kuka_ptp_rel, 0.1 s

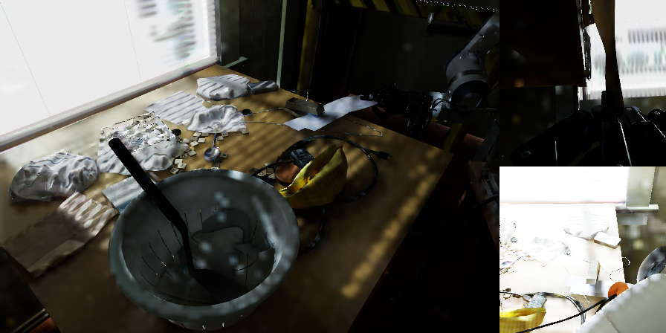R joints -85 62 6 -100 94 98 -69, 362 -517 24, 100 2 -3, 3 -6 100, 3. Camera 480 483 521, 19 -74 -64, -97 -26 1

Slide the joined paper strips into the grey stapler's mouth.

PTP_REL {A1 0.36, A2 0.24, A3 -0.09, A4 0.23, A5 0.04, A6 1.41, A7 -1.48}
GRIP(2.5)
